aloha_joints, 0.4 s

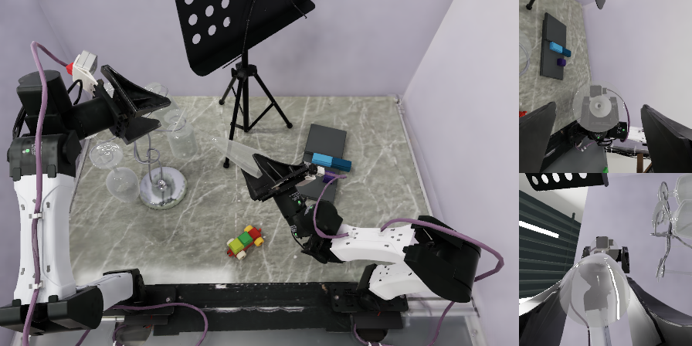R joints 59 76 25 74 27 98, 223 -3 348, 79 47 39, 16 45 -88, 53. L joints 5 68 91 -45 50 -50, 274 191 453, 67 -70 -24, -14 -43 89, 89. Camera -180 5 966, 52 -3 -85, -2 -100 2
[0.087, 1.184, 1.584, -0.786, 0.873, -0.871, 0.99, 1.035, 1.329, 0.444, 1.290, 0.464, 1.708, 0.59]

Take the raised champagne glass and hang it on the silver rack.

[0.087, 1.184, 1.584, -0.786, 0.872, -0.871, 1.00, 1.035, 1.334, 0.443, 1.287, 0.459, 1.703, 0.38]
